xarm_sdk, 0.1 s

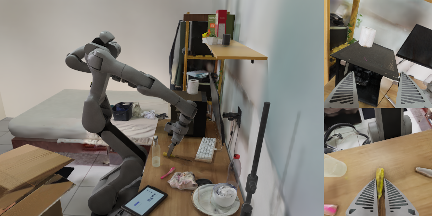R 413 -120 23, -34 8 -94, 24 97 0, 19. L 300 261 327, 93 1 -37, 14 -93 33, 119. Camera 522 -1544 862, -10 93 -34, 99 11 0
right.set_servo_cartesian([413.4, -119.8, 23.2, -179.9, -20.3, 165.8])
right.set_gripper_position(137)
left.set_servo_cartesian([300.0, 260.6, 327.5, 138.4, -60.6, 46.3])
left.set_gripper_position(843)

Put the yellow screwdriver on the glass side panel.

right.set_servo_cartesian([412.4, -117.8, 24.2, -180.0, -20.4, 166.0])
right.set_gripper_position(88)
